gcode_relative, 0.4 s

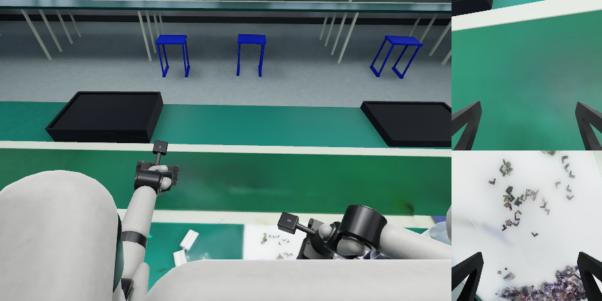R 285 -159 123, 9 15 -98, 87 -50 0, 89. L 580 295 108, 71 16 -68, 1 -97 -23, 89. Base. Camera 63 59 741, 70 -1 -71, 0 -100 1

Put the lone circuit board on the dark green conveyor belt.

T1 G91 G1 X-12.6 Y-5.7 Z-7.5 A-0.6 B-0.8 C6.5 S35.4
